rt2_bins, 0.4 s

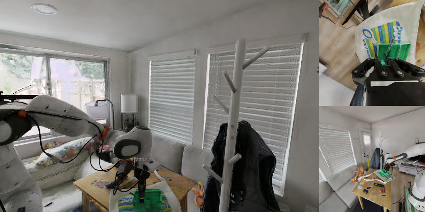R 416 -167 80, 0 0 -100, 67 75 0, 26. Camera -48 -728 622, 70 70 -13, 71 -71 3

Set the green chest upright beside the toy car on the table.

0 128 128 119 128 128 128 181
